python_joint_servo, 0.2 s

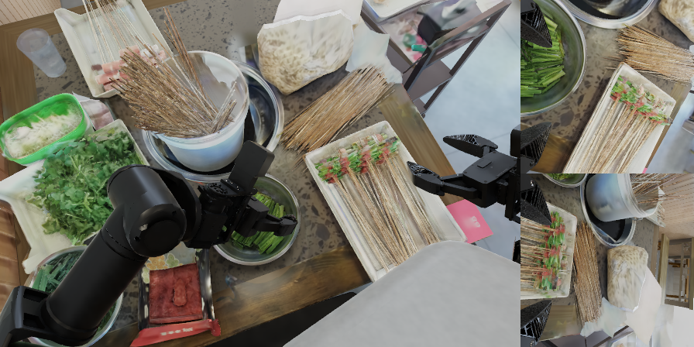R joints 18 -8 -27 -153 19 71 61, 378 -329 235, 78 24 -58, 29 -96 -1, 92. L joints -40 32 -46 -115 81 76 22, 379 -31 141, 21 -55 -81, -82 -55 17, 92. Camera 162 66 875, 37 -11 -92, -28 -96 0
right.servo_j([0.313, -0.133, -0.471, -2.679, 0.324, 1.239, 1.067])
right.gripper.move(0.092)
left.servo_j([-0.691, 0.563, -0.805, -2.003, 1.407, 1.322, 0.390])
left.gripper.move(0.092)

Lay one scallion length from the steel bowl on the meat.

left.servo_j([-0.842, 0.598, -0.951, -1.923, 1.481, 1.384, 0.487])
